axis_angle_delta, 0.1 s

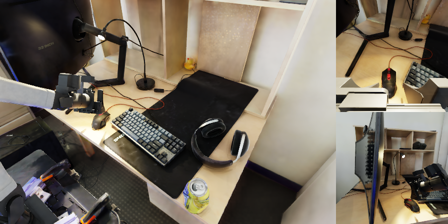R 423 167 92, 74 32 -59, 40 -92 1, 74. Camera 84 -471 621, 62 44 -65, 56 -83 -2

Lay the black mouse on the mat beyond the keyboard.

position: -0.7 0.3 -1.5; rotation: -0.15 0.79 0.60 2.5
